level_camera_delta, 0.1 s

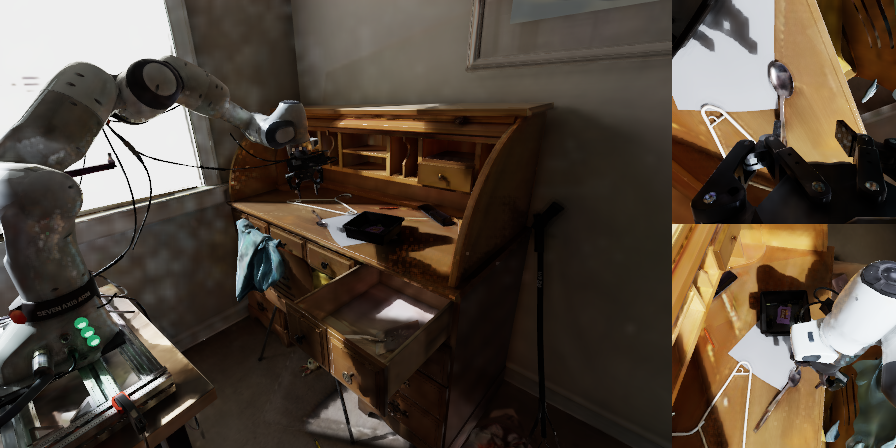R -129 367 1206, 7 98 21, -96 12 -24, 58. Camera 847, -2 38 92, 100 6 0

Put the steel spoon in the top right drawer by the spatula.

R510527544497497492501
